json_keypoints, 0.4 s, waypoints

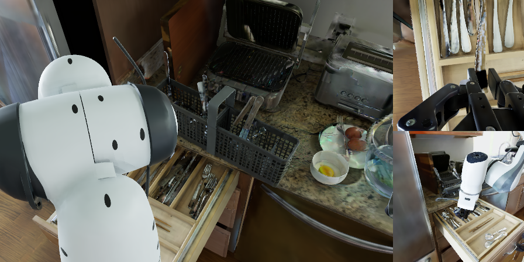R 437 316 3, 29 -14 -95, -33 -94 4, 20. Camera -51 -112 866, 63 17 -75, 27 -96 0
{"arm": {"points": [402.5, 332.6, 116.8, 443.6, 334.4, 2.4, 430.3, 297.1, 3.9]}}

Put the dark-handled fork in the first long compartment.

{"arm": {"points": [430.9, 336.5, 70.6, 477.3, 328.4, -40.2, 472.6, 309.0, -39.0]}}
